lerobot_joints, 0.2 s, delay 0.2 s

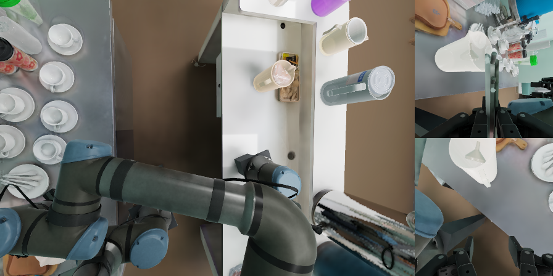R joints 147 -56 70 -100 -75 -52, 209 430 322, -24 11 -96, 93 33 -19, 55. L joints 68 -89 -122 -112 73 88, -93 536 322, 83 1 -56, 55 -19 81, 9. Camera 353 87 972, -13 -20 -97, -33 -92 23
{"right_j1.pos": 147.2, "right_j2.pos": -56.2, "right_j3.pos": 70.1, "right_j4.pos": -100.1, "right_j5.pos": -75.4, "right_j6.pos": -51.9, "right_grip.pos": 63, "left_j1.pos": 68.0, "left_j2.pos": -89.2, "left_j3.pos": -121.6, "left_j4.pos": -112.4, "left_j5.pos": 73.0, "left_j6.pos": 87.9, "left_grip.pos": 11}

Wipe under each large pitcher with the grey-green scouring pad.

{"right_j1.pos": 137.3, "right_j2.pos": -66.2, "right_j3.pos": 79.3, "right_j4.pos": -91.0, "right_j5.pos": -74.6, "right_j6.pos": -40.7, "right_grip.pos": 63, "left_j1.pos": 45.5, "left_j2.pos": -81.4, "left_j3.pos": -120.0, "left_j4.pos": -112.7, "left_j5.pos": 72.8, "left_j6.pos": 79.6, "left_grip.pos": 0}
